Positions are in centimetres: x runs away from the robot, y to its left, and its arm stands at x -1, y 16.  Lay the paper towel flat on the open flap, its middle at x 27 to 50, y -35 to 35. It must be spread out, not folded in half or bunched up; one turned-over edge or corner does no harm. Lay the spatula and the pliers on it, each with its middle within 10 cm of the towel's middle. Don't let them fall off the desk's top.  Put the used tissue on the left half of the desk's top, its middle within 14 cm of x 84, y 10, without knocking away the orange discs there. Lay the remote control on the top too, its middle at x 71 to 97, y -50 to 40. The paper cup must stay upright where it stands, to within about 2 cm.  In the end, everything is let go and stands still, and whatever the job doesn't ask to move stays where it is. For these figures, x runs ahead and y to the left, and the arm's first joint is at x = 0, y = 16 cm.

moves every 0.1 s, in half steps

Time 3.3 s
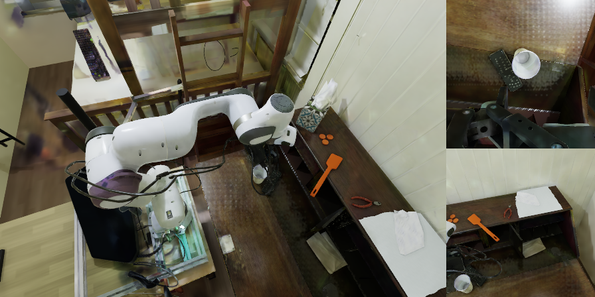C558 R539696369499600510450491586088e428620318

R524500484500502498470
R551500467499506494470
R595500440501510490473
R632498417498514484483
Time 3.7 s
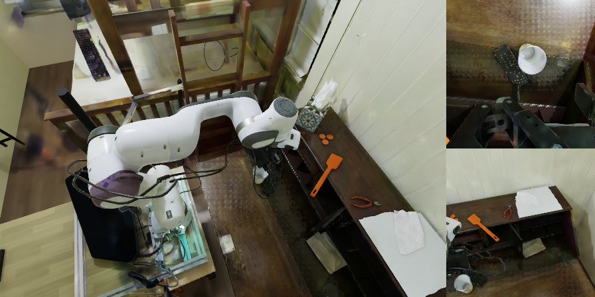C558 R545696364503599511453491588061e430620318

R657498400498518480493
R668498395498520478500
R672498394498520476500
R674498394496522476500
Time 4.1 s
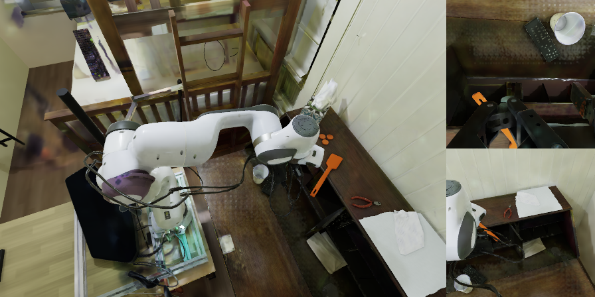C558 R567696349515598511463495593058e439619321

R674496394495524474500
R674496394495524472500
R676496394495526472500
R674496394495526472500
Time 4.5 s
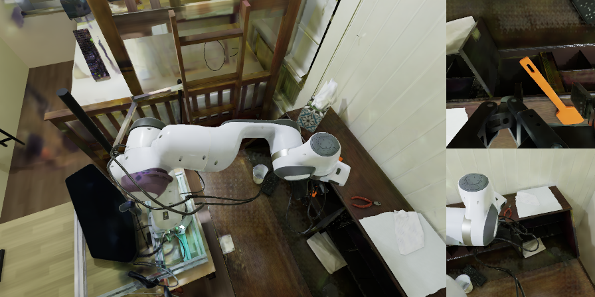C558 R591696334530595508476500597058e452619323

R676498394497528470500
R677498396499530470500
R677504400501532470500
R679506400501532470500
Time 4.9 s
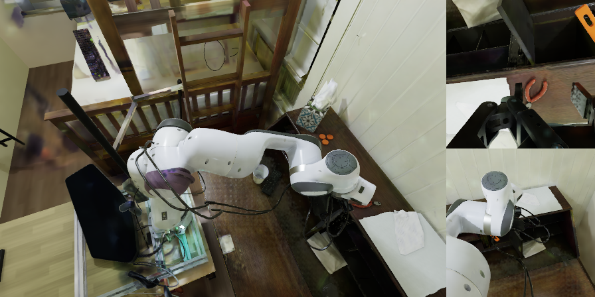C558 R614697318545589501490504599058e467622325

R679510400501532470500
R681514400503532470500
R681520398503530472500
R683524395503530472500
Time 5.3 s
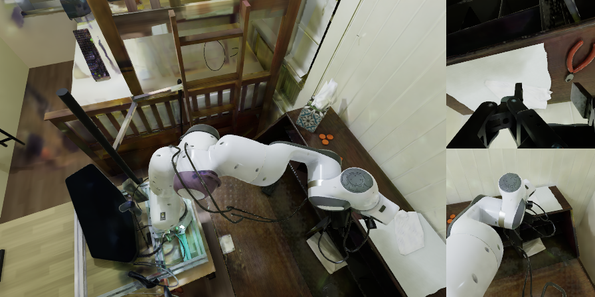C558 R636700304556582494505504600058e484630326

R685530395501528472500
R685534395501528472500
R679540402501524474500
R674542406502522476500
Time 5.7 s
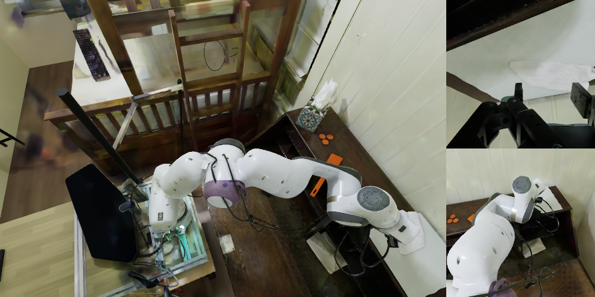C558 R658707289563576486518503598058e503645324

R651538421502516478500
R630534437502514480500
R598536458502508484500
R576536476503504488500
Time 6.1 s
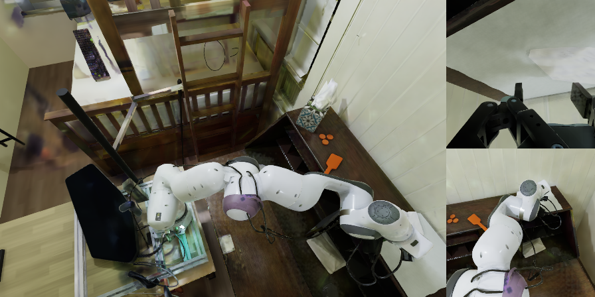C558 R673715279567572482524502597058e515663319

R551522489503502492500
R536504496503502494500
R524490498504502496500
R516484498
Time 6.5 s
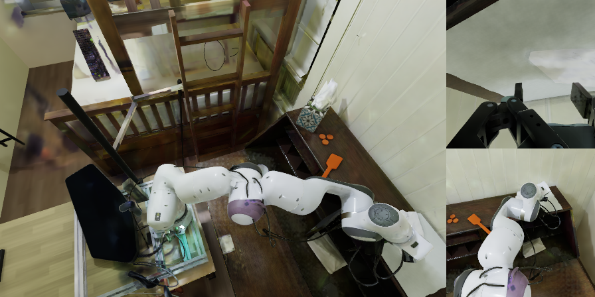C558 R677718279569570481525502597058e519671318

R510486497
R508490495
R506494495
R504500496
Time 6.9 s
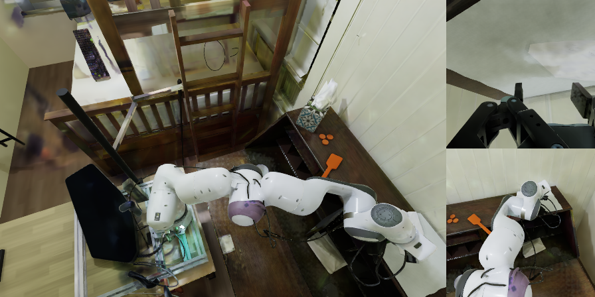C558 R678716278569570482525500597058e519672317

hold
hold
hold
hold
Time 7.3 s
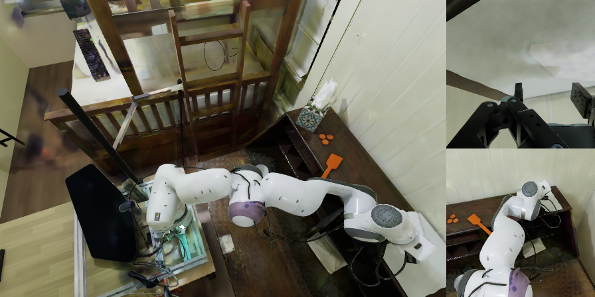C558 R678717278569570482526500597058e519673317

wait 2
R500504502500500498500
R504510502500502496500
R504512502499502494500
R508516501497502492500
R508518501497502490500
R508518503497504490500
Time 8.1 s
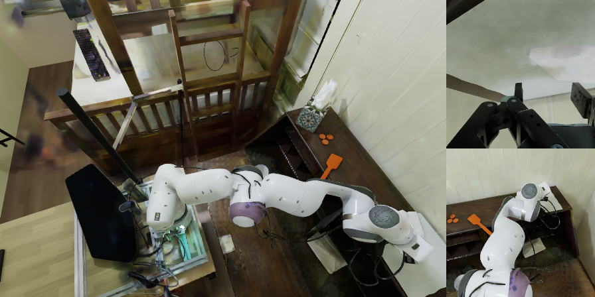C558 R679719278570569481526499596058e520675317

R508518503497502490500
R506518503497502492500
R504516502495502494500
R504514500
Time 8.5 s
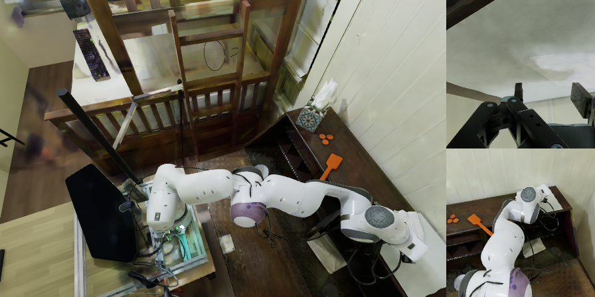C558 R680722278571567481527499596058e520677317

R506514499
R506512499
R508512499
R510512499495500494500
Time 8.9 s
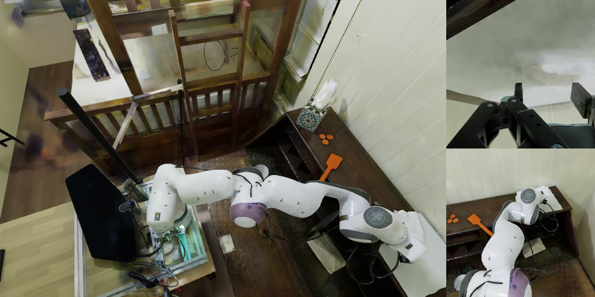C558 R680725279571568481527499596058e521678317

R510512499495500494500
R510512497497500494500
R510512497497500494500
R510510495497500494500
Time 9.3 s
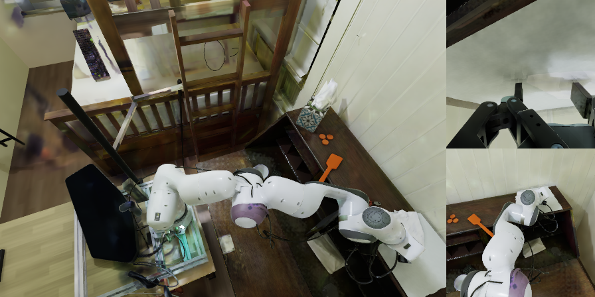C558 R680727279571568481527499596058e521680317

R508510495497502494500
R508510495497502494500
R506510495497500494500
R506514495495500494500
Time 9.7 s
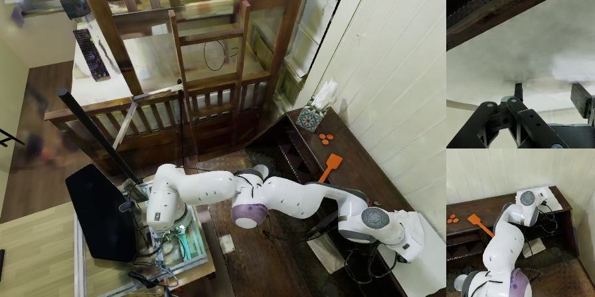C558 R681728279571567480528499596058e522681317

R504520496
R504524496
R502528498
R500500500500500500500
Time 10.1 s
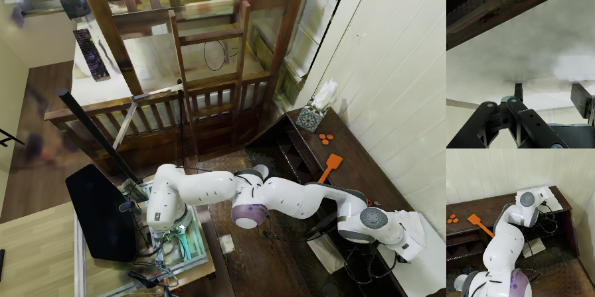C558 R681728279572566480527499596058e522681317

hold
hold
hold
R500502500500500500460
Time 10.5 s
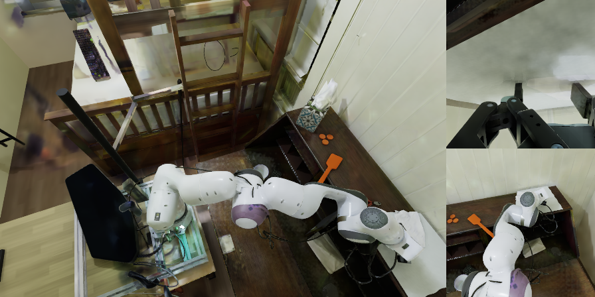C558 R681728279572566480528499596056e522681317

R500500500500500500460
R500502500500500500460
R498504498500500500460
R498506498500500500465
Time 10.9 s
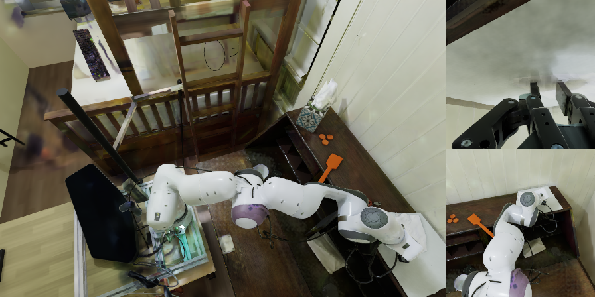C558 R682727279573566480528499596021e522681317

R498506498500500500474
R498508502500500502484
R498506504500500502489
R498506504500500502489
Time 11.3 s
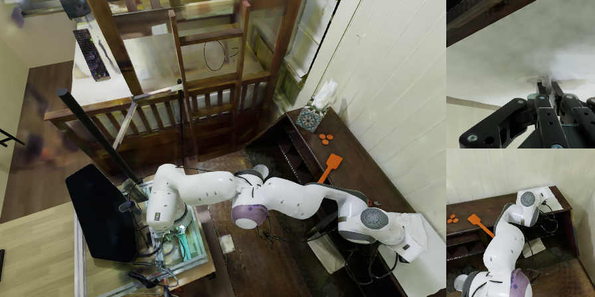C558 R681727278573566480528499596010e522681317

R498506504500500502489
R498506504
R498506504
R498506504
R498506504
R495478511
R492452519
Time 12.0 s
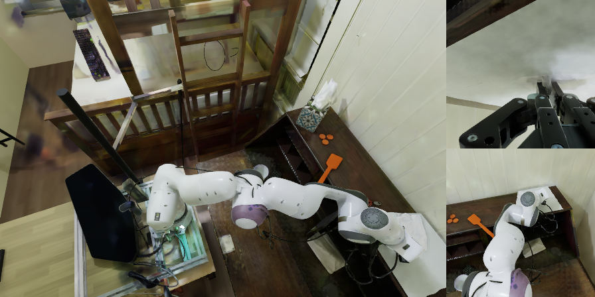C558 R681727279572566480528499596010e521680317

R481406536
R472360547498498500490
R458330560498492500490
R445320570498488500490
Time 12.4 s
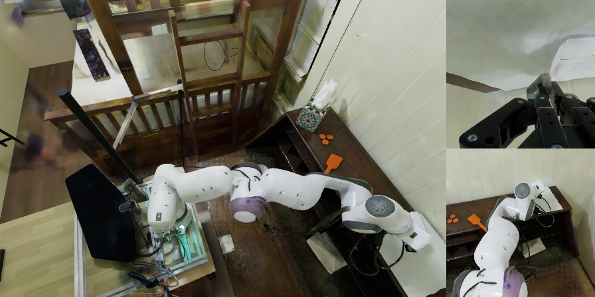C558 R681711288574565483525498597010e519672321

R434330583498482502490
R427344594496476504490
R427364612494470505490
R428378624494468503490
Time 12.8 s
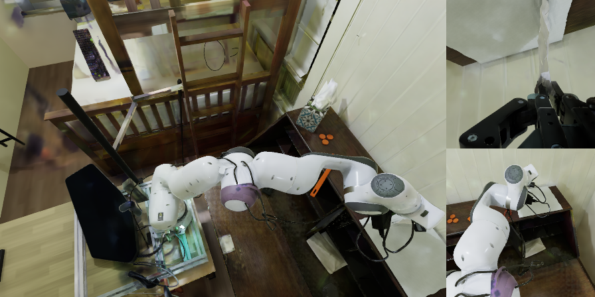C558 R675689303575565491514496599010e511656326

R433400637494466503490
R438414647494464501490
R447436654492464501490
R453452657492464499490
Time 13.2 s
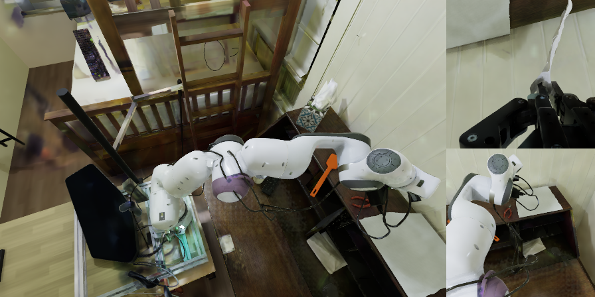C558 R669678328575566505497496600010e504646330

R462468661492464499490
R468478660492464497490
R471482658492464497490
R475482657491464495490
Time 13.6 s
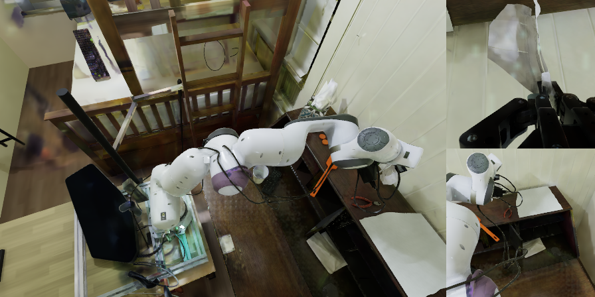C558 R666678356573566518479496598010e502645335

R477480657493464495490
R481478657493466493490
R488476658493468493490
R496476659495470492490
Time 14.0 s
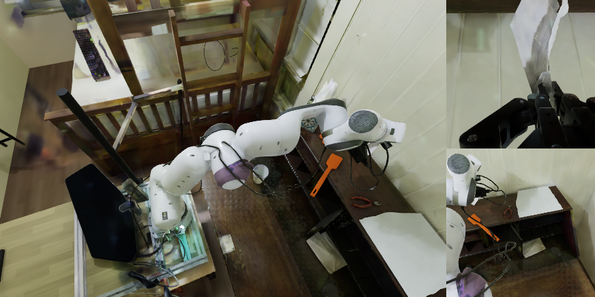C558 R661679383568567530463496593010e502646340

R503476652495474490490
R510478646495476490490
R517488609493482491490
R520498576493488491490
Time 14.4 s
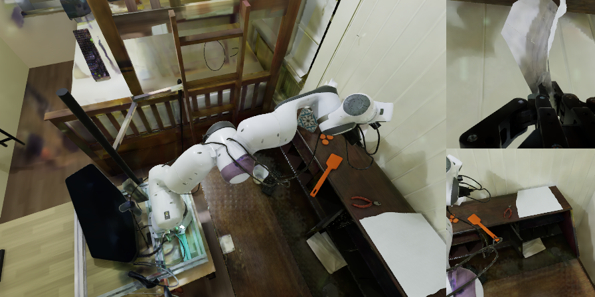C558 R658680406564567538452496587010e505651346

R526520518493494493490
R526538475491498495490
R526554437490498499490
R524562417488498501490
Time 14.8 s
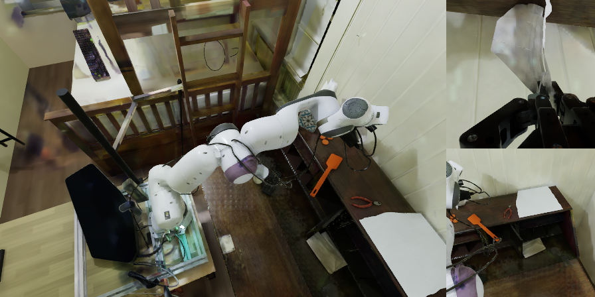C558 R660690405561570537451497587010e508655347

R519566408488498505490
R515570406489498509490
R509576409489496511490
R509574413489496511491
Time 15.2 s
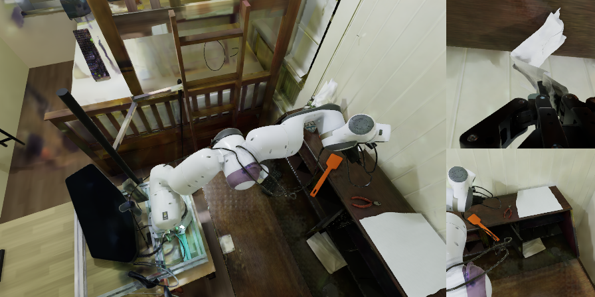C558 R662705391556576533451498587010e510658343

R510570415489496509491
R510568417489496509491
R510564419491496509491
R512558420491496507491
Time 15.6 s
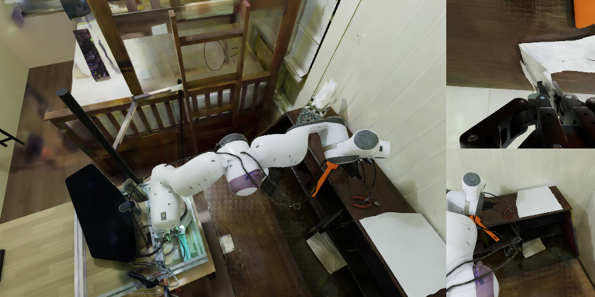C558 R662720379549582529451498587009e513661339

R513544432492496503491
R517530444494496501491
R516516458
R512520463
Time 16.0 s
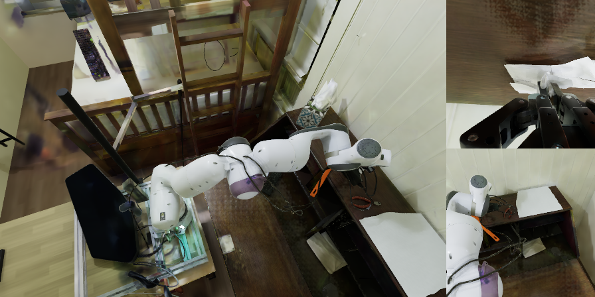C558 R663724373547584528451499587009e514663337

R511520467
R509518471
R509516473
R510516475
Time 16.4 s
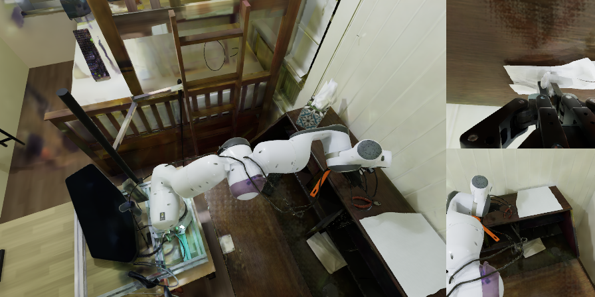C558 R663725372547584528451499587009e515663337

R510516475
R510516475
R510516475
R510516475
R505508487498500500523
R498500500500500500523
R500498498500500500522
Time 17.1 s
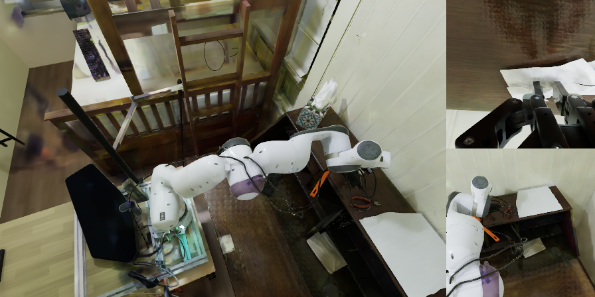C558 R662727373545585528450498587024e515663337

R504488498500500496513
R499452494
R495422490
R490392463502510496500
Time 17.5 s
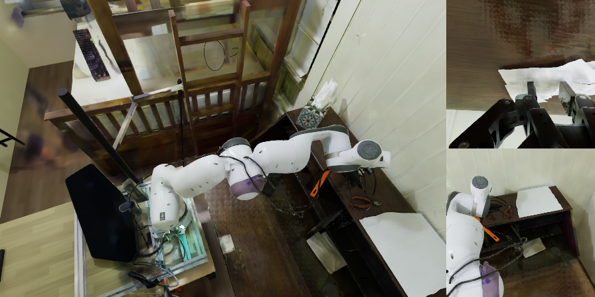C558 R662725373546584528450498587032e514662337

R484370435502520498500
R483376387502542500500
R481392351504558502500
R477418325504576502500
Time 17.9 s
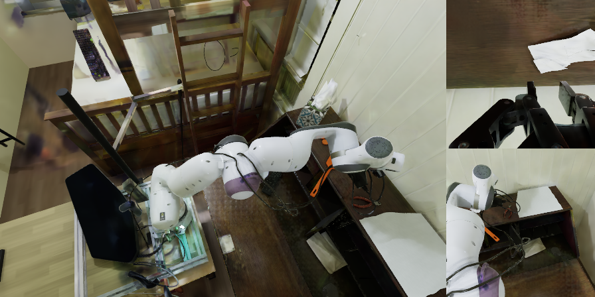C558 R662710359550584521469495595032e510655335

R474436316504588504500
R474452316504596504500
R474458320504602502500
R474472320504604502500
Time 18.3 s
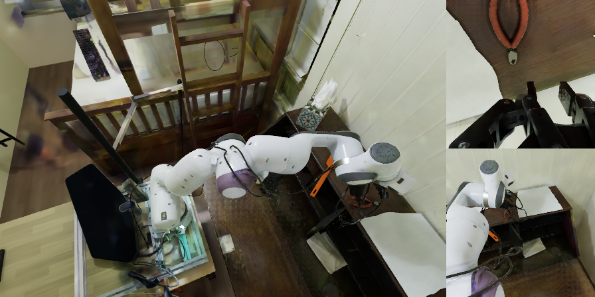C558 R660705331551586499517491598032e507650333

R474482320506606501500
R476492317506606499500
R482502317504604500500
R488514320502596500500
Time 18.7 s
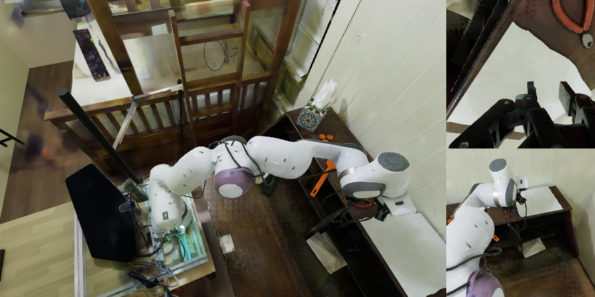C558 R654707304541589478566488575032e508651332

R497522325498590498500
R507530343496576496500
R512534356496562496500
R520536398493540495500
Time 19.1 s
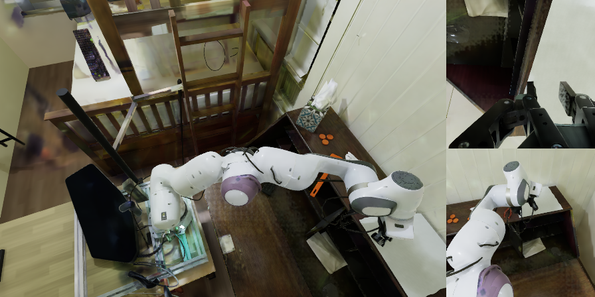C558 R651715282527590466589490545032e514660328

R526534433493522495500
R525514467495510494500
R523494486495504494500
R517478490497502492500
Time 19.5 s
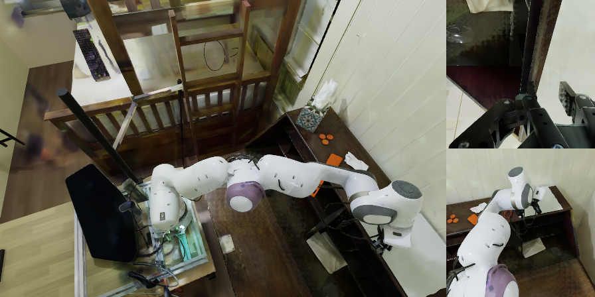C558 R652722278525590463591490539032e517667325

R513470489497502494500
R511472487497502494500
R511472487497502494500
R509480487
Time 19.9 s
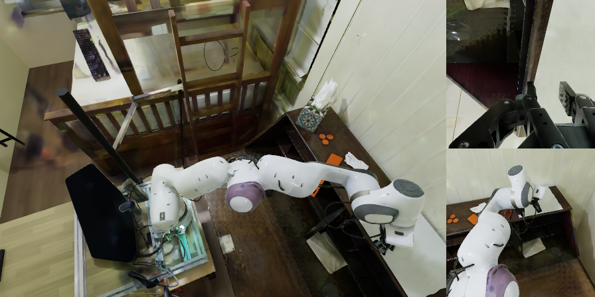C558 R653719277527589463591489539032e517667325

R505488491
R504498496
hold
hold
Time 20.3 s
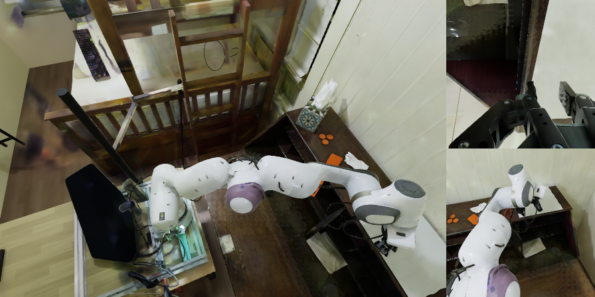C558 R654718276527589462592488539032e518668325

hold
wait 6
R500516498502500502500
R504534498504500502500
R506548497
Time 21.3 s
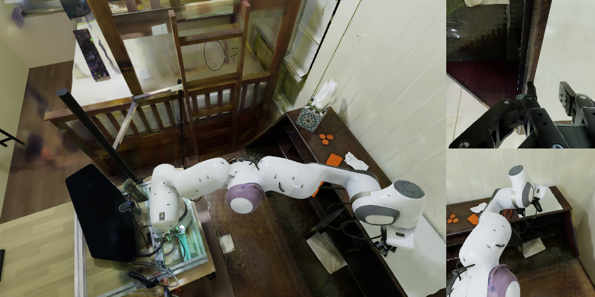C558 R654720276526589462592489538032e518669324

R512554499
R514548501
R519538504504498496500
R520526504505498493500
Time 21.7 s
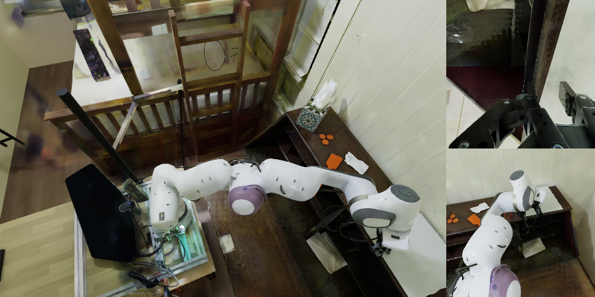C558 R653727275524589462592491538032e519671324

R520520504505498493500
R519512504505498493500
R517506504503498494500
R517504506503498494500
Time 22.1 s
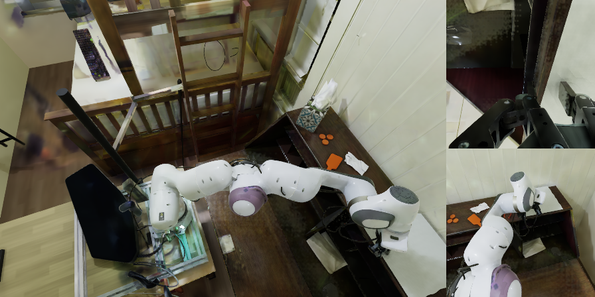C558 R654729275524589462592491537032e520673324

R517504506503496494500
R517504506503496494500
R515504507503496494500
R511504505504498496500
R506504501
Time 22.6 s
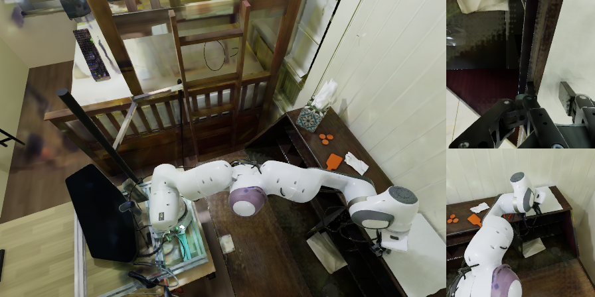C558 R655729275526589463592489538032e520673323

hold
hold
R502500500500498500468
R500500502500498500468
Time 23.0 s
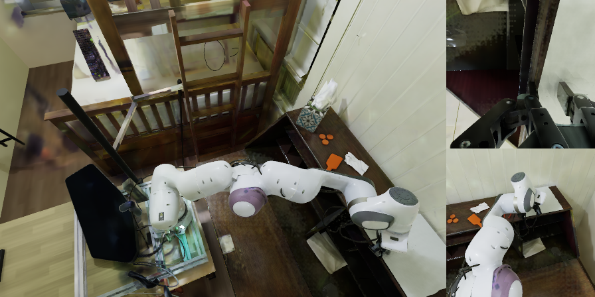C558 R655729275525590464592489537024e520673323

R504498502500498500471
R513500507500496496480
R519502510499494494487
R521502512497494494491
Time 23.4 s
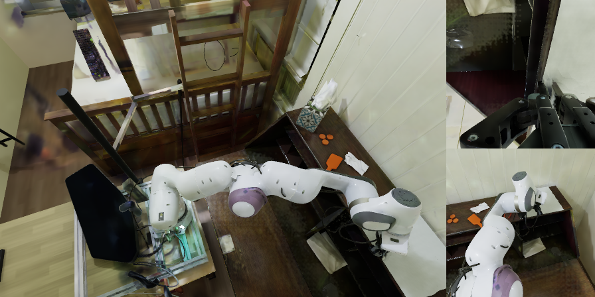C558 R653729274523590464593490536009e519672323

R521502512497494494491
R521502512497494494491
R521502512497494494491
R521502512497494494491
R521502512497494494491
R521502512497494494491
R509490507497494494491
R496480502497494494491
R471468493497496494491
R446458483497496494491
R405474471496500502491
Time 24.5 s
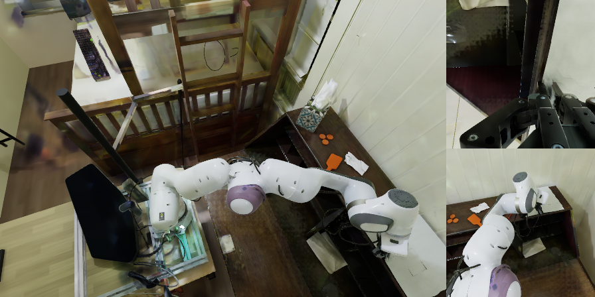C558 R653726272529589464592486537009e517667324

R368496465497502512491
R339528460496502520491
R323552457494502525491
R315570456493502527491
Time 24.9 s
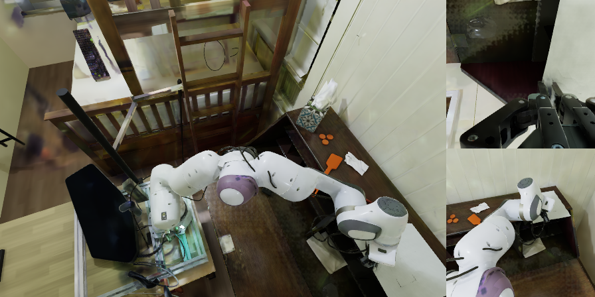C558 R637729264522589461594492534009e510655328

R311578458493502527491
R314582464494502525491
R318584468496502522491
R324586471496502520491
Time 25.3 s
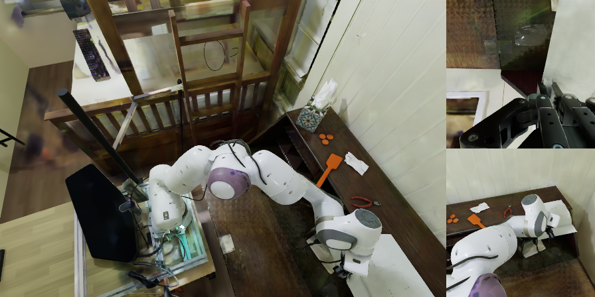C558 R616742255511590457595503532009e505647330

R328588473496500519491
R335594474496502517491
R339598476496502517491
R341600480496502519491
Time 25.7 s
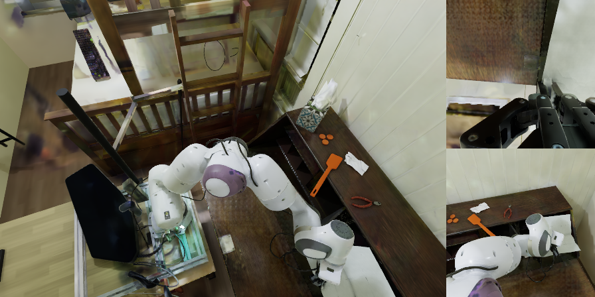C558 R595757249504589455594512531009e502645330

R345598481496504519491
R344594487496504519491
R344592491494504519491
R339588500492504519491
